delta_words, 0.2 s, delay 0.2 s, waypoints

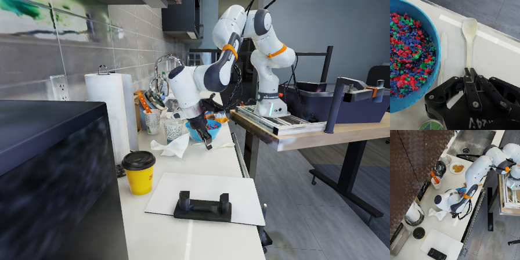R 61 364 804, 37 91 18, 35 5 -94, 9. Camera 380, 0 34 94, 100 -1 0

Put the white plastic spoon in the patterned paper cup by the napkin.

R left 2 up 52 away 1 tipnear 2 cw 2 tipleft 6 close 9
